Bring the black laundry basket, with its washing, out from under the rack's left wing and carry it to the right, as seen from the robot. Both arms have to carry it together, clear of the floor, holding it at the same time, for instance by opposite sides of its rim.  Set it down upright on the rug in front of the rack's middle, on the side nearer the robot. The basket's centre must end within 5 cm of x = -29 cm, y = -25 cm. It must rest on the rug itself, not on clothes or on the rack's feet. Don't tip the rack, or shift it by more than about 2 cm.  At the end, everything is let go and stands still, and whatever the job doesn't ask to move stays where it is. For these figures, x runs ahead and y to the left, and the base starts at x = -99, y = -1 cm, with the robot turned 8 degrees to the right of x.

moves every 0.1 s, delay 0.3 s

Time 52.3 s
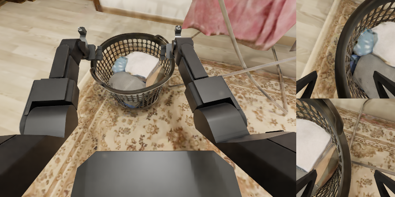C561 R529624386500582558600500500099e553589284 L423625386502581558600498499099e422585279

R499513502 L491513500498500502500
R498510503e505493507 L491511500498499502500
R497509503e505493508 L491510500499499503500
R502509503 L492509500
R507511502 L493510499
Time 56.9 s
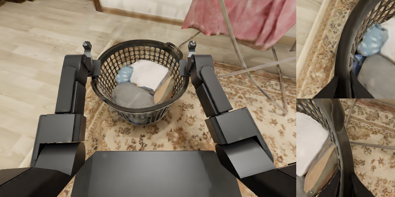C561 R542623356498585552600501501017e572601260 L434624357500585553600500501018e427602255

R524487478504501500490 L520486474504502500490
R522486482504501500490 L519486477505501500490
R519486489504501499490 L515488483504501500490
R516486492504501499490 L513488486504501500490
R515487494504501499490 L511487489504501500490
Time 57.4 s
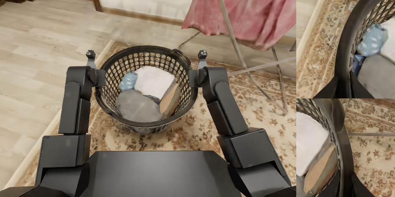C561 R549623342498585553600502502017e578604247 L442623343500585553600500501018e430606244

R515488494504501499490 L511488489503501500490e500502490
R513490496503501499490e514496494 L510489492503501500490e499501492
R512491497503501499490e514496496 L507489493504502500490
R510489499503500499490 L505490493504502500490
R509490499503500499490 L505489493503502500490
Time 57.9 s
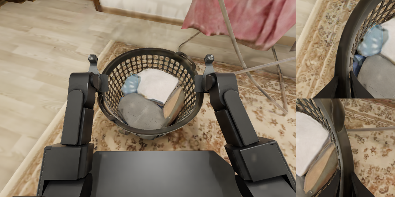C561 R552622336498585553600502501017e582604241 L445622337500584554600499502017e432608238

R510491498503501499490 L506490492503501500490
R510491500503501499490 L505490494503501500490
R510491502503501499490 L505490497503501500490
R510490505503501499490 L504489500503501500490
R509489506504501499490 L504490500503501500490
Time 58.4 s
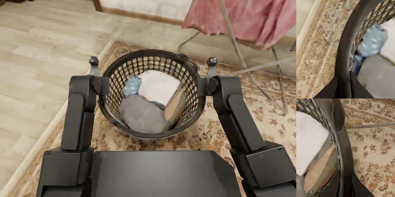C561 R553622333497585553600502501017e585604239 L446622334500584554600499501017e432608236

R509489506504501499490 L504490499503501500490
R509489506504501499490 L504491499503501500490
R509491505503501499490 L504492500
R507495504 L503496500
R505497504 L501498500
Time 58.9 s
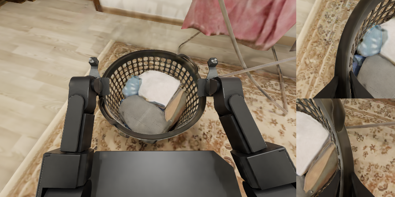C561 R554621333497584554600502502017e585604238 L447620334500583556600499501017e432608235

R505497504
R505497504
R505497504
R505498503
R504498503
R504497503
R504498503
R504498503
R504498503
R504498503
R504498503 B498497495
R504498503 B495494490
R504498503 B491490485
R504498503 B488487483
R504498503 B486486481
R504498503 B485485481
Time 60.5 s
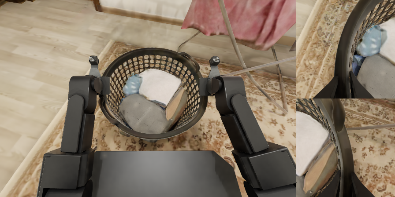C561 R555620333498583555600502502017e586603237 L448619334501582557600499500017e433608235

R504498503 B485485481
R504498503 B485485482
R504498503 B485485482
R504498503 B485485482
R504498503 B485485482
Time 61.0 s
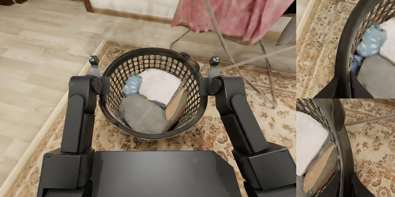C561 R555620333498583555600502502017e586603238 L448619334501582557600499500017e433608235

R504498503 B485485481
R504498503 B485485481
R504498503 B485485481
R504498503 B485485481
R504498503 B485486482
